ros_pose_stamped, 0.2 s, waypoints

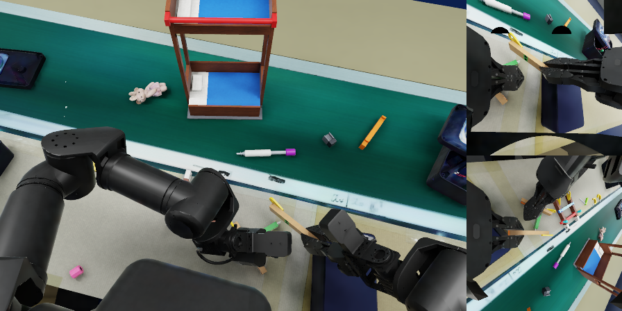R 292 -196 90, 25 43 -87, 86 -50 0, 14. L 258 -130 45, 26 -50 -83, -96 -19 -18, 0. Camera 126 -43 881, 38 10 -92, 25 -97 0
right_pose: {position: {x: 0.2917, y: -0.1957, z: 0.0904}, orientation: {x: -0.838, y: -0.482, z: -0.223, w: 0.129}}
right_gripper: {position: 0.0141}
left_pose: {position: {x: 0.2581, y: -0.1303, z: 0.0446}, orientation: {x: 0.723, y: -0.626, z: 0.272, w: 0.109}}
left_gripper: {position: 0.0000}

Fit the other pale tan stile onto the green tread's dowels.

right_pose: {position: {x: 0.2895, y: -0.1948, z: 0.0850}, orientation: {x: -0.837, y: -0.482, z: -0.223, w: 0.131}}
right_gripper: {position: 0.0000}
left_pose: {position: {x: 0.2588, y: -0.1229, z: 0.0507}, orientation: {x: 0.801, y: -0.537, z: 0.233, w: 0.127}}
